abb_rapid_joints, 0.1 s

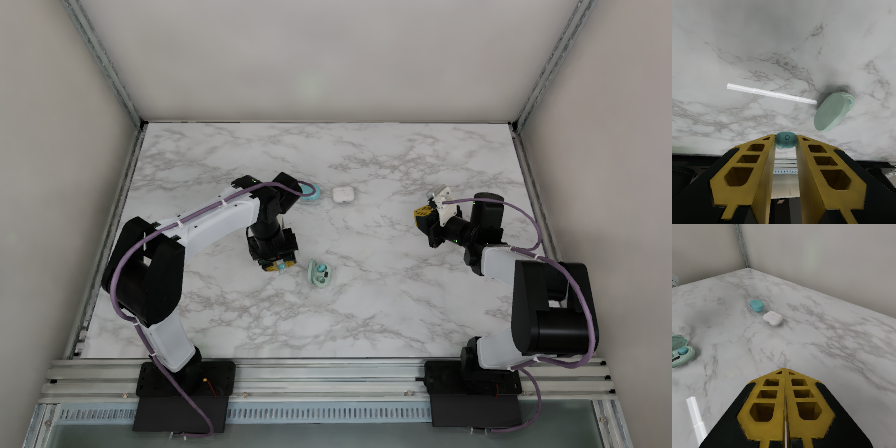R joints -1 85 29 21 -42 -24, 357 -207 109, 65 64 -42, 70 -71 -1, 0. L joints -33 100 72 -64 10 -48, 234 111 81, -14 -14 -98, 25 -96 10, 19. Camera -164 1 956, 50 -1 -86, -1 -100 1
T_ROB_R: MoveAbsJ [-1.3,84.8,29.5,21.3,-42.2,-24.1], vmax, fine, tool0;
T_ROB_R: g_MoveTo 0.0;
T_ROB_L: MoveAbsJ [-32.5,100.4,72.0,-63.6,10.4,-47.6], vmax, fine, tool0;
T_ROB_L: g_MoveTo 19.4;

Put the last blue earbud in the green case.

T_ROB_L: MoveAbsJ [-35.0,102.7,75.0,-65.5,6.7,-38.3], vmax, fine, tool0;
T_ROB_L: g_MoveTo 16.0;
